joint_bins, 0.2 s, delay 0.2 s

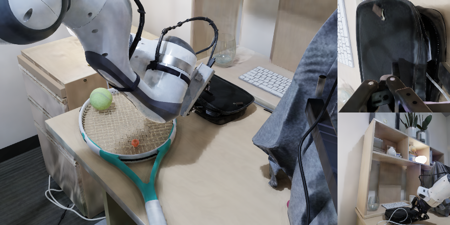R joints 2 61 -14 -74 -89 177 18, 839 -71 53, 69 -27 -67, -63 25 -74, 52. Camera 37 -460 604, 70 45 -55, 54 -84 0

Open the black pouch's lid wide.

123 132 133 134 139 126 113 151
